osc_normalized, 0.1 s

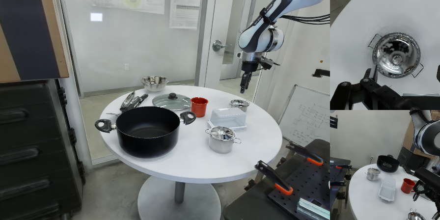R 546 -310 113, -3 1 -100, -39 92 2, 82. Camera 39 552 446, 74 -50 -45, -56 -83 2

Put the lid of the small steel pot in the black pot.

[0.003, -0.002, 0.002, -0.002, -0.006, -0.002, -1.00]
